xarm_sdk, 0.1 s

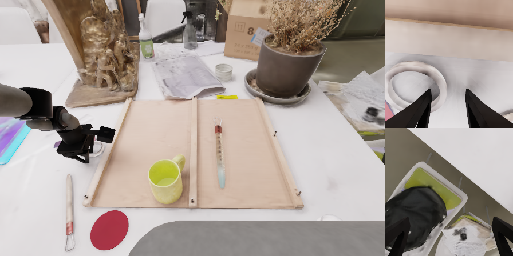R 378 -519 309, 0 0 -100, 77 64 0, 89. L 418 401 12, -1 0 -100, -100 -9 1, 37. Base. Camera 65 60 503, 69 1 -72, 1 -100 -1
right.set_servo_cartesian([378.1, -519.4, 309.1, -179.9, 0.1, 130.1])
right.set_gripper_position(843)
left.set_servo_cartesian([418.3, 400.9, 11.9, 179.3, 0.3, -84.9])
left.set_gripper_position(352)
base.move(0.0, 0.0, 0.0)

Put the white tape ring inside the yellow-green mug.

right.set_servo_cartesian([378.3, -519.3, 309.0, -180.0, 0.2, 130.1])
left.set_servo_cartesian([421.7, 399.9, 11.9, 180.0, 0.2, -85.0])
left.set_gripper_position(0)
